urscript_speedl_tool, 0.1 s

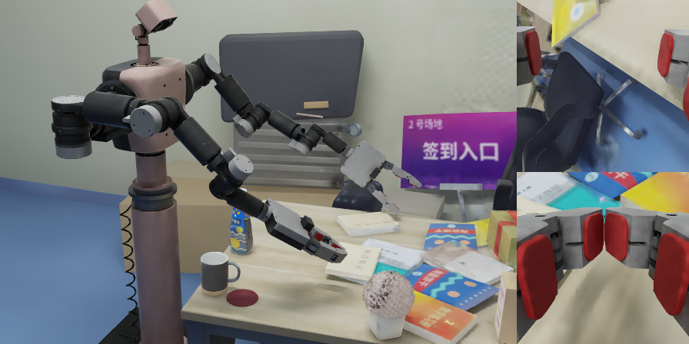R 238 807 1524, 81 56 17, 14 10 -99, 12. L 548 849 2045, 79 53 -31, -60 79 -15, 106. Camera 931, 0 34 94, 100 0 0

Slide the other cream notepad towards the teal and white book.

speedl(in_tool([0.000, 0.000, 0.000, 0.00, 0.00, 0.00]), a=5) # right
rq_move(226) # right
speedl(in_tool([0.007, -0.003, 0.008, 0.00, 0.00, 0.00]), a=5) # left
rq_move(0) # left
